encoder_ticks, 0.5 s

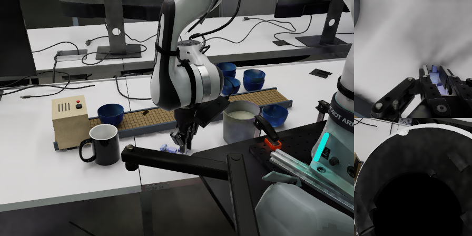R joints 31 52 3 -131 32 184 -31, 390 199 18, 0 0 -100, -54 84 0, 24. Camera -384 528 667, 79 -30 -54, -36 -93 0
2395,2637,2077,557,2407,4136,1690,24

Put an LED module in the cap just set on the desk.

2394,2640,2078,558,2407,4140,1689,0
